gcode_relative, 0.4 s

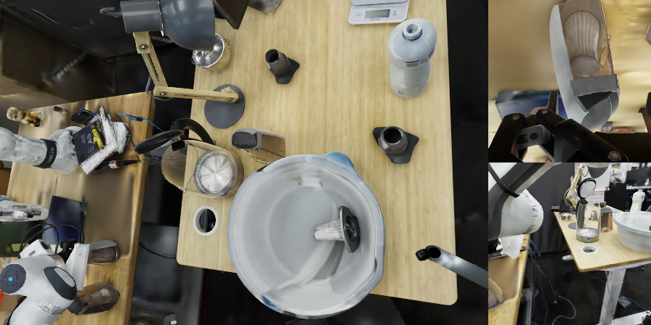R 634 564 74, 24 42 -88, -86 51 1, 88. Camera 295 -407 869, 36 30 -88, -39 -82 -43

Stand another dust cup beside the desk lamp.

G91 G1 X1.7 Y2.7 Z-5.1 A0.2 B0.2 C0.0 S44.8
